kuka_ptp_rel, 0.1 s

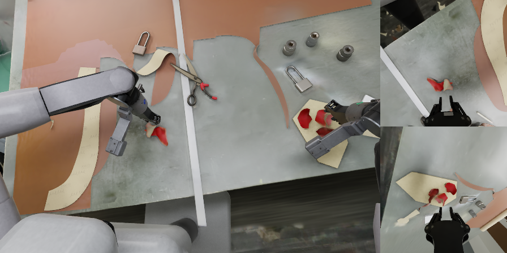R joints 138 93 -135 -88 -16 -42 67, 413 -520 86, 36 0 -93, 71 65 27, 24. L joints -116 15 126 -89 -1 -45 -54, 403 39 57, 1 0 -100, 35 94 0, 24. Camera 148 -206 852, 28 14 -95, 4 -99 -13

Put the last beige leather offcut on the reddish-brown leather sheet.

R: GRIP(23.6)
L: PTP_REL {A1 0.43, A2 0.54, A3 0.16, A4 -1.35, A5 0.83, A6 1.07, A7 0.40}
L: GRIP(24.0)
